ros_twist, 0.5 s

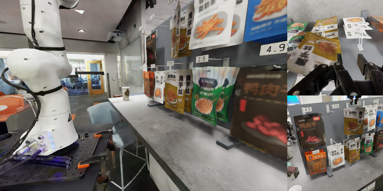R 484 203 680, 23 6 -97, -16 99 2, 34. Camera 316 -531 291, 13 97 -19, 99 -14 -3

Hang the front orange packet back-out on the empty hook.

twist: {linear: {x: -0.023, y: 0.073, z: -0.074}, angular: {x: 0.02, y: -0.07, z: 0.46}}
gripper: {position: 0.034}
